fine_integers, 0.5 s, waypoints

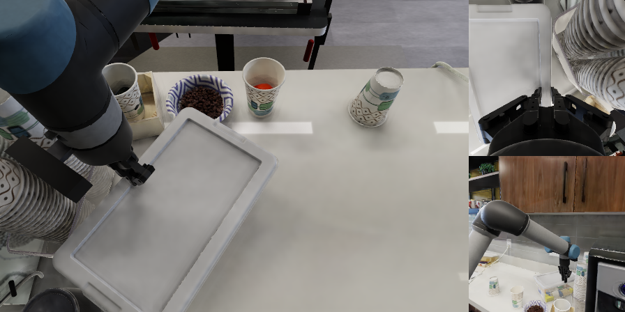R 653 -154 143, -3 -4 -100, -54 -84 5, 20. Camera 848 20 579, -45 -1 -89, 0 100 -1
65338,-15401,14267,29637,-8766,-326,2036

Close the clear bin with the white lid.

65238,-15375,13690,29955,-8860,-190,0
